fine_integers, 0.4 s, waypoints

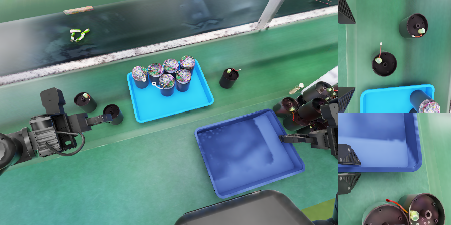R 214 -490 54, 33 24 -91, 1 -97 -26, 16. L 449 259 178, 34 -13 -93, 0 -99 14, 108. Camera 170 51 792, 37 -11 -92, -27 -96 0
21430,-48969,5382,-28435,521,-4912,1559,44932,25896,17758,29582,292,5239,10769

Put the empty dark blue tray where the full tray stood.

22138,-34084,6114,-28594,458,-5035,0,44938,25900,17761,29573,298,5249,10775
